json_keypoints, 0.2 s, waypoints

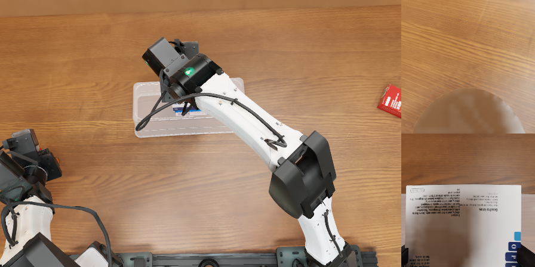R 413 50 160, 45 2 -89, 4 -100 0, 75. L 276 426 81, 69 22 -69, 31 -95 0, 28. Camera 30 31 907, 33 -1 -94, -3 -100 0
{"right": {"points": [359.4, 47.6, 266.7, 411.7, 97.4, 159.8, 415.2, 2.5, 159.4]}, "left": {"points": [193.5, 399.0, 163.5, 283.9, 403.1, 81.1, 269.0, 448.7, 81.0]}}

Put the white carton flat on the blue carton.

{"right": {"points": [359.5, 47.7, 256.8, 412.5, 94.6, 149.3, 414.6, 1.6, 150.0]}, "left": {"points": [193.5, 399.0, 163.3, 283.4, 404.5, 80.9, 269.5, 447.2, 80.8]}}
